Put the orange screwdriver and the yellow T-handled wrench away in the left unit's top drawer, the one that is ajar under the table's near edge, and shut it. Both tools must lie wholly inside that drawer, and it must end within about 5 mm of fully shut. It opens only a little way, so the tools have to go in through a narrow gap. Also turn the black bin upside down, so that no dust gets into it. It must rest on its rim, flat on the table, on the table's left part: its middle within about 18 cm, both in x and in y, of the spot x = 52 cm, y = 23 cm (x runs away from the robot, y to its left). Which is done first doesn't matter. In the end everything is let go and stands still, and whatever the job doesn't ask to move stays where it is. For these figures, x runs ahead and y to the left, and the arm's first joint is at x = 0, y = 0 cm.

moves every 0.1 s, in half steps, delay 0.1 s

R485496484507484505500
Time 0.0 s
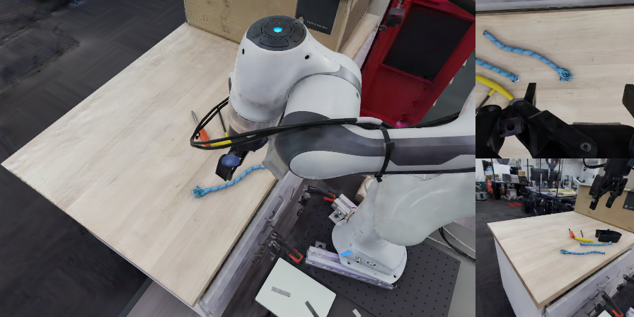C556 R499639340488599511441501419089e626575306

R468490469514466509500
R448526443522450514500
R440564431528442517500
R439598423531446515500
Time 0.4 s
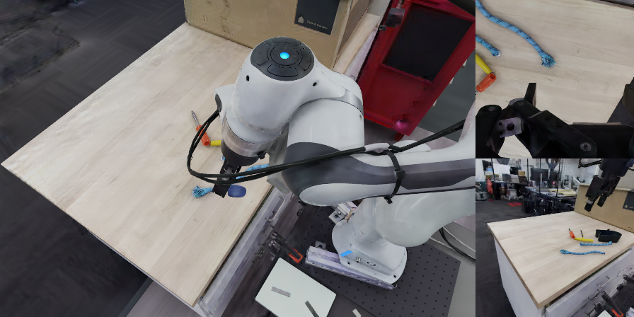C556 R492641332477596517466508406089e626575307

R446600425529454513500
R460602428526460510500
R468606429526460510500
R481610429529462508500
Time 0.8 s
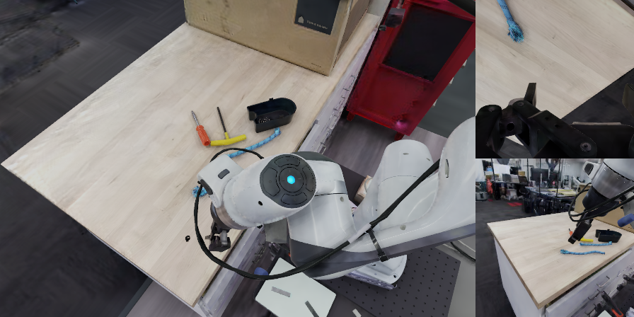C556 R482662315462589526498527404089e621573307

R487610431529464508500
R497614433530466506500
R504614436531466507500
R515616440536466507500
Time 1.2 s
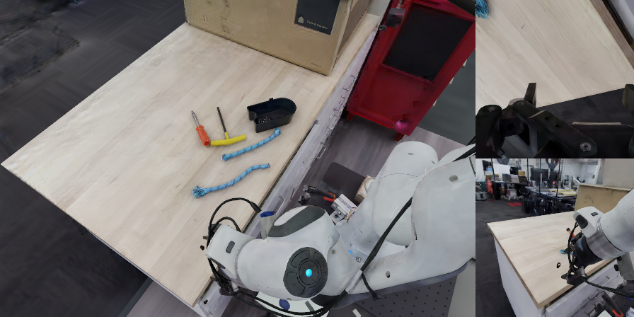C556 R481685300451581532522547414089e611573297

R523618442538466505500
R536626447545462504500
R542630449549460505500e538638365
R538618467547464504500
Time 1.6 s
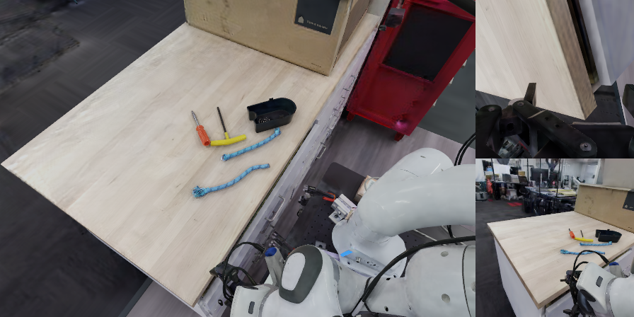C556 R489711288438568540543572445089e611591272

R529598479542470502500
R511566493526482499500
R499548502515492501500
R494522504506496500500
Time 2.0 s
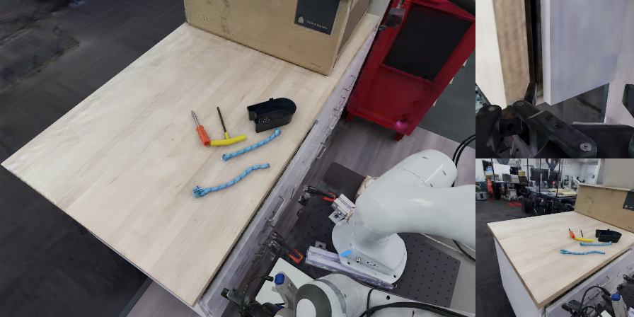C556 R493727286431558543548582469089e618611259

R498510499
R500498500
hold
hold
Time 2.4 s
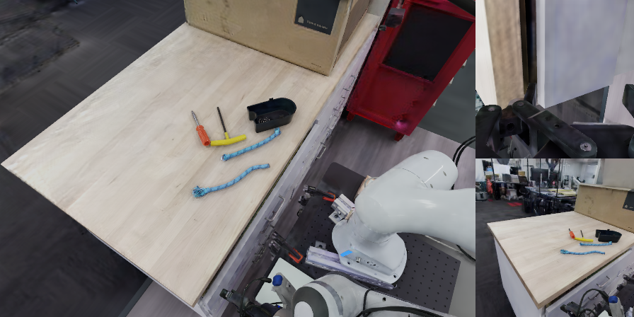C556 R492728286430557543549582470089e617615257

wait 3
R483508511
R467518522
R461532524
R471540515
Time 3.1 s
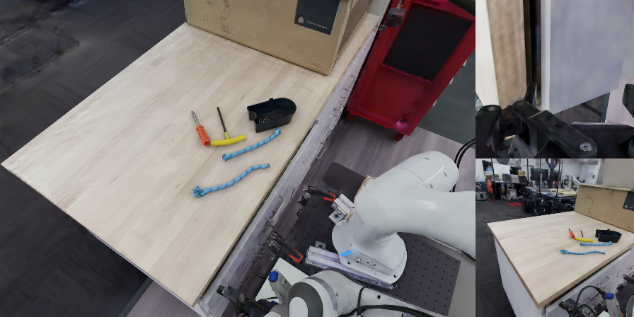C556 R488730290431557543549582470089e615618255

R490532503
R498524499
R500514500
R498510499
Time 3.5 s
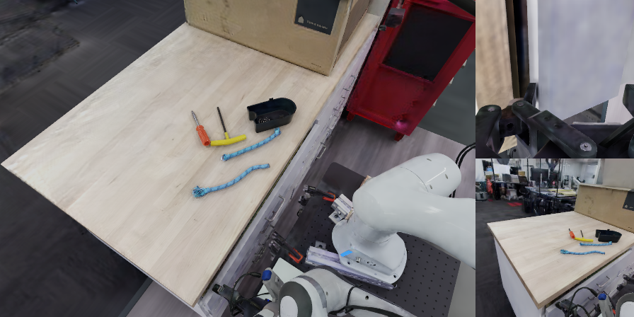C556 R486734290430557543548582470089e612624252

R500510500
R500510500
R500510500
R500510500
R500510500
R500510500
R506510494
R514512490
R528512482
R539512474
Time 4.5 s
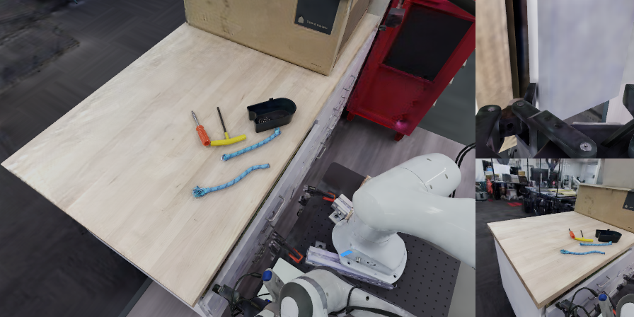C556 R487734289430556544548583470089e613623253

R546510472
R544512473
R536510477
R533510480
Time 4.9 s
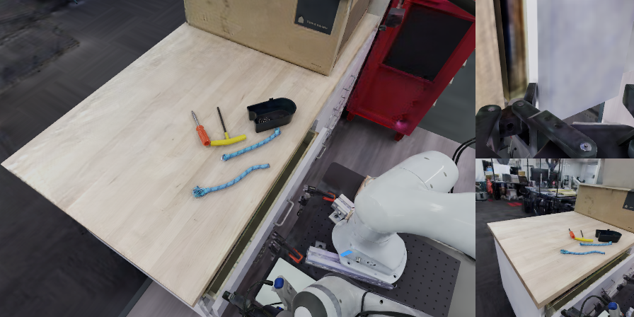C556 R495734285430556543548583470089e618619256

R525510484
R522510487
R512510491
R508510495
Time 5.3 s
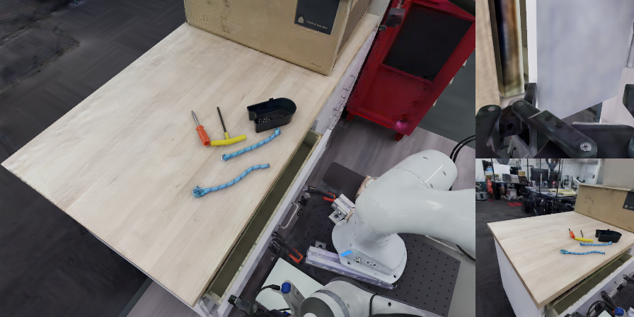C556 R498734283430556544548583470089e620616258

R508510495
R508510495
R508510495
R508510495
R508510495
R508510495
R508480496
R506450496
R486416521492496474500
R465408545485490452500
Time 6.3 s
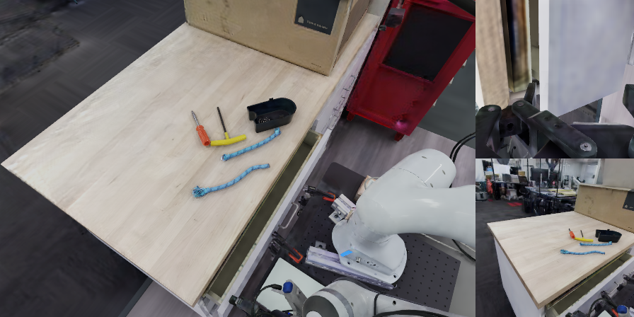C556 R498728282431559542550581470089e617608263

R443416575476488436471
R434422582478484437471
R451440565487484455475e368372731
R467454556493488468484e432430688
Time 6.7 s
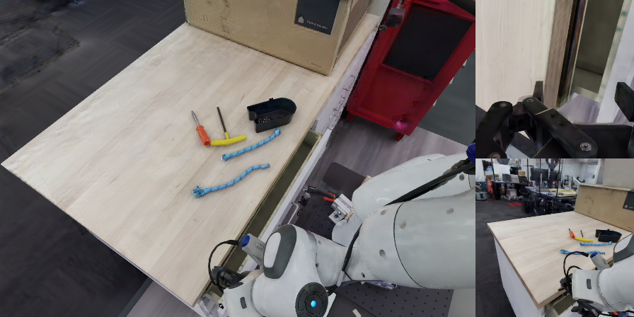C556 R488712295456586527579551467071e589574290

R473464552494490476494
R472462543494490481500
R473462546495490483500
R472466554493492483500
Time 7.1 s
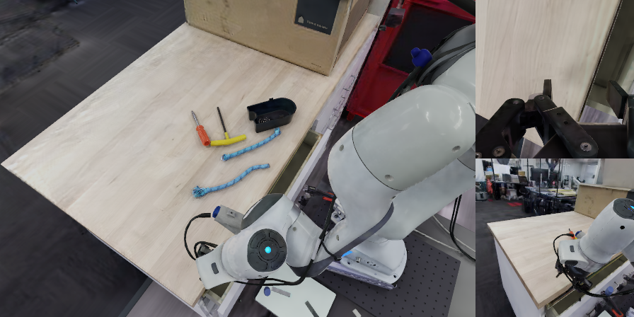C556 R483705306469593519589535471060e582566315

R471468556493492485500
R472468549495490485500
R463458572493488483500
R456452599492484482500
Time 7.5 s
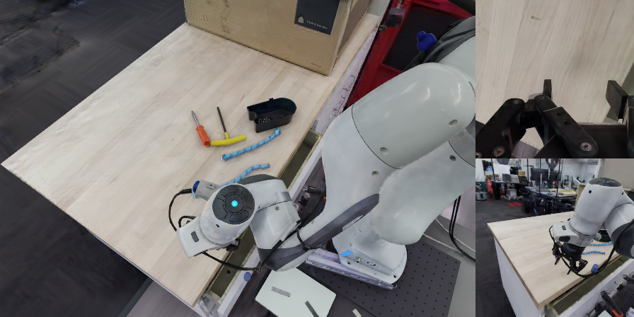C556 R477699318479597514594524476060e582565320

R452448616492482482500
R457454614493482485500
R463460614495484490500
R464460619495482492500
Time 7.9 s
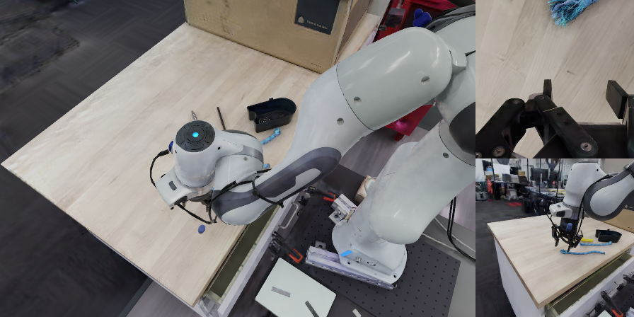C556 R469689342489599508598512487060e578565327

R468468623498482495500
R470470623499482496500
R480478627501480498500
R484482628501480498500
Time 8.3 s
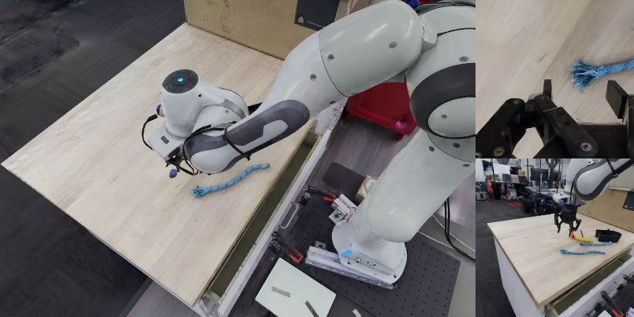C556 R464684368492599506600508500060e572567335

R489492630500478500500
R494496630503476499500
R505510627501474498500
R513520624499472496500
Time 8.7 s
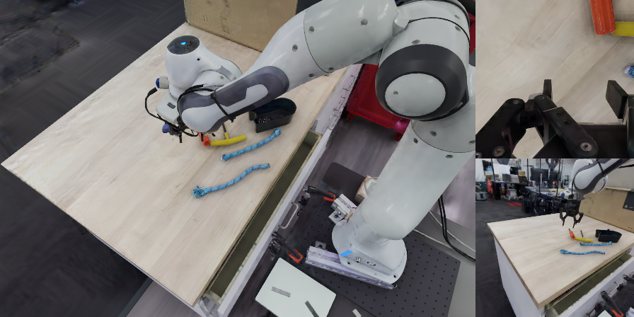C556 R463683395492599506598507516060e567570345

R518538602495472490500
R518546581492472487500
R508540543493482489500e466528535
R504532525496490494500e474518518
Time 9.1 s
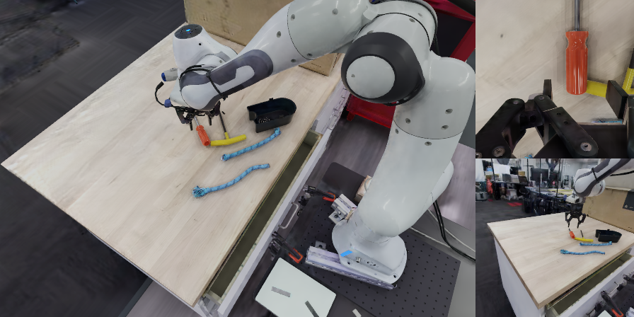C556 R468692414499600501594501534060e561575356

R499512502
R496500499
R497492503
R497492501
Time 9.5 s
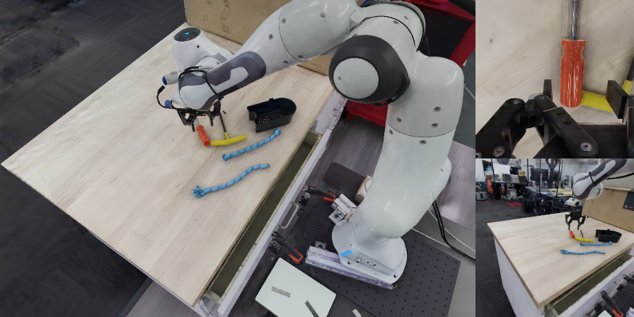C556 R468696416501600500593499537060e558578358

R498496499
hold
hold
hold
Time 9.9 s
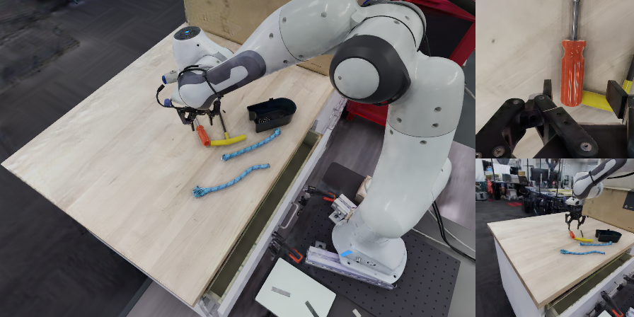C556 R468695416500600500593500538060e558578359

R498522506
R496546511
R493560514
R493556514
R495536507
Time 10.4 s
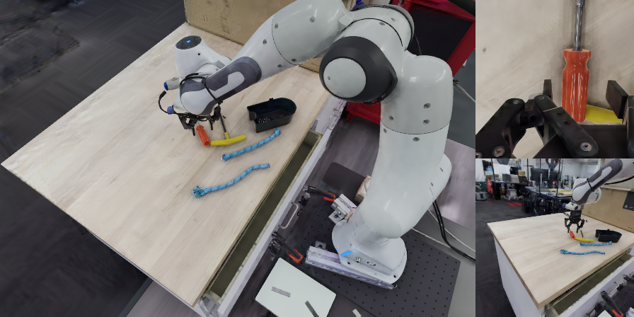C556 R467704417500600499593500538060e555581362

R499528504
R499514502502502501460
R499506502502502501460
R499500502502502501460
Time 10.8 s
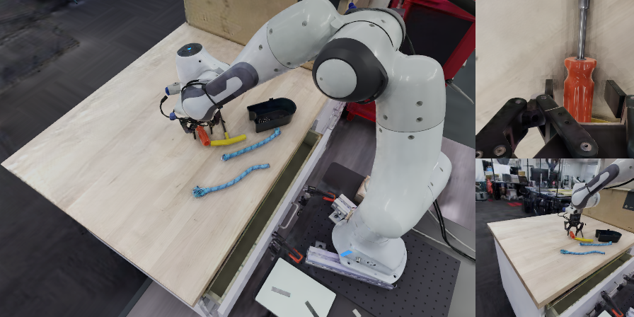C556 R467709418500600499593500537052e553583364

R500500500503500499460
R500500500503500499462
R500500500500500500472
R501498503500500500473
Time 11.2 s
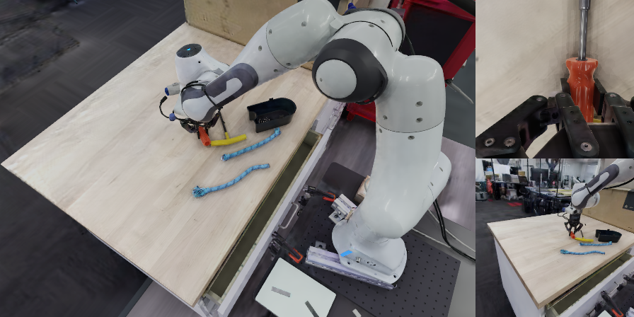C556 R467709418500600500593500537027e553583364

R501498503500500500473
R500500500500500500473
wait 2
R499470497500504500490
R497442497500506500490
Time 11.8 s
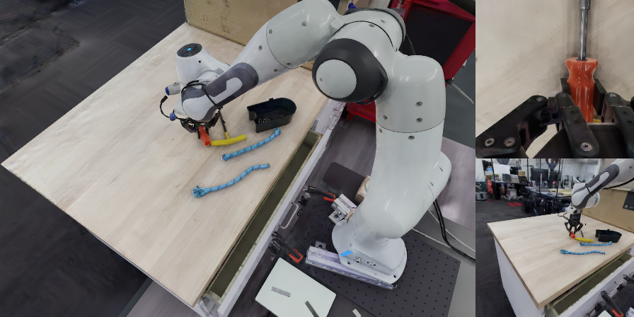C556 R467708418500600500593500536027e554582362

R486426467500542500490
R476436442498578499490
R462460412501588498490
R475480440501554498490
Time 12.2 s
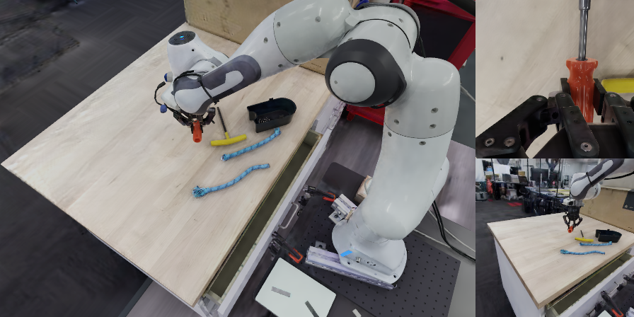C556 R463695410500600500600500499027e556578357

R474484435500556500490
R486490463500544500490
R468486425500552500490
R477494445500540500490
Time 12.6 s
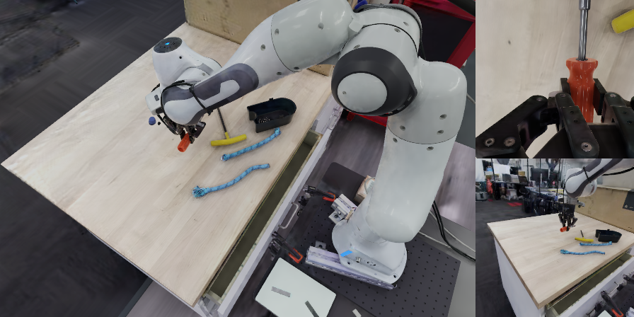C556 R457692397500600500592500461027e555576351

R466494424501550498490
R480496455501540498490
R463498419501550498490
R455500401500570500490
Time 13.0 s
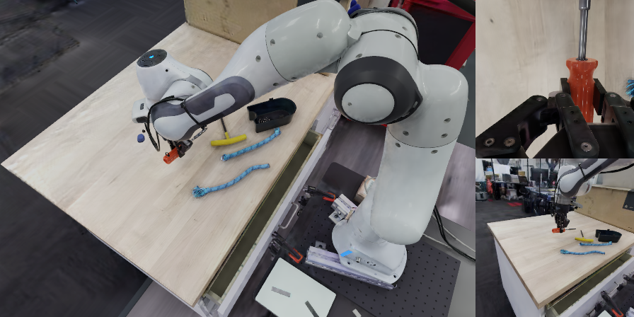C556 R450691382500600500570499428027e553576346

R463502421500548500490
R462506423500548500490
R481508470500538500490
R461512424503548499490
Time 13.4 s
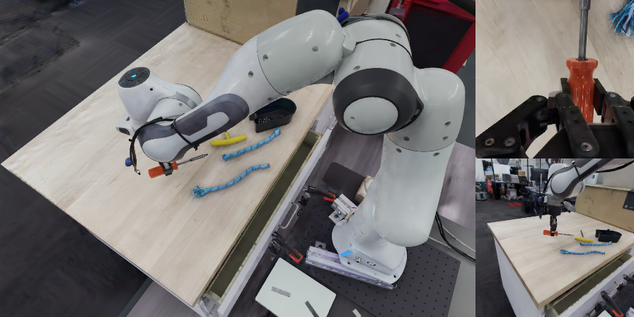C556 R444691368500600499542499409027e551577342

R473506446502540501490
R465514432500552500490
R478514460500544500490
R465522432501554498490
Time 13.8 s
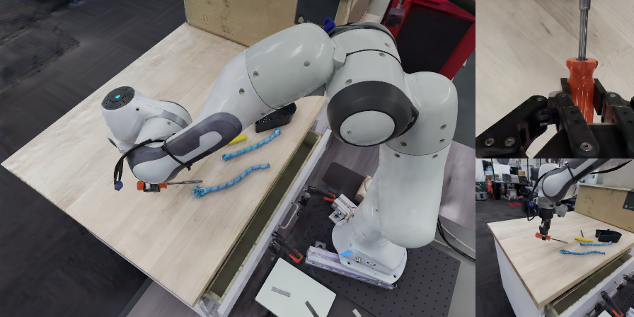C556 R438693355500600500509500400027e547578339

R475514453500544500490
R472526447500552500490
R475538451500574500490
R474554454502560501490
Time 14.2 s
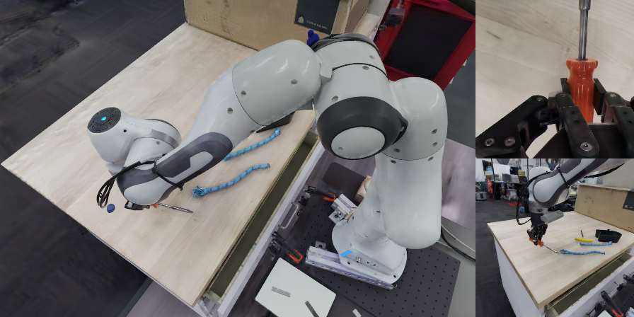C556 R433698344500600499468499405027e542582335

R482556466502536501490
R494540500500516500490
R498528506
R498514499
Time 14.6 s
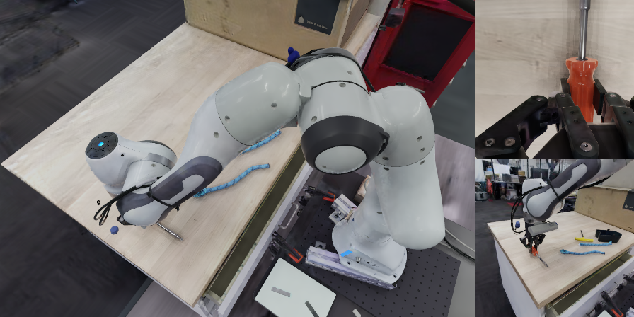C556 R430708339500600500447500415027e536586332

R498506499
hold
hold
R498500499500500500534
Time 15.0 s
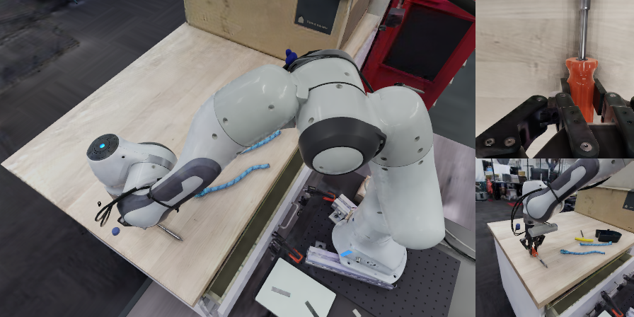C556 R430709338500600500447500415027e536587332

R498500499500500500533
R500500500500500500534
R500502500500500500524
R500468500500500500515
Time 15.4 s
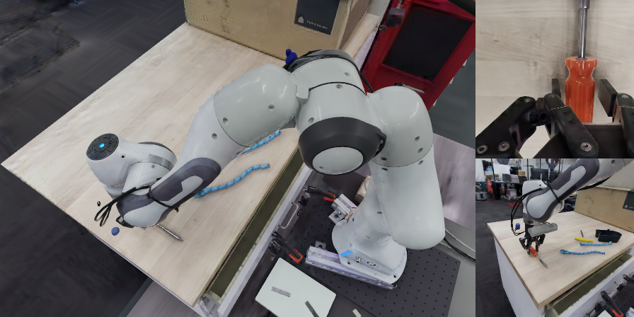C556 R430709338500600500447500415054e537585332

R500434500502500501507
R531412484514500520484
R537446481513500522484
R564458464523500536484
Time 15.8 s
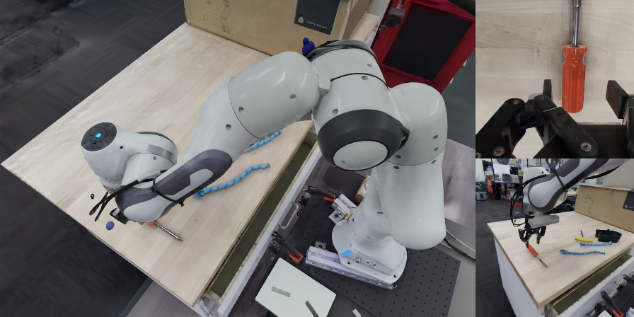C556 R432696337493600504447500415056e544580331

R554470473522500533492
R569474463521500535500
R571494462518502528500
R554492473519502530500
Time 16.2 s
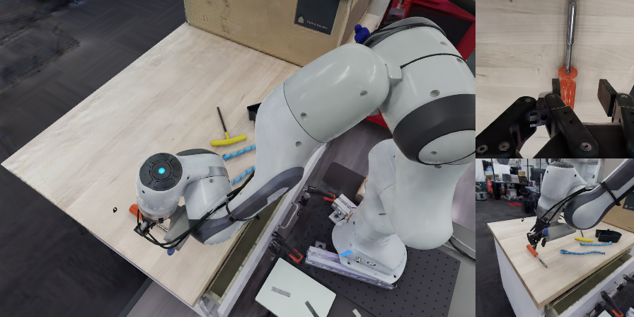C556 R444690329471594518448500415044e562570326

R547498475518500528500
R542506479516500527500
R533514484514500526500
R531514479514500526500
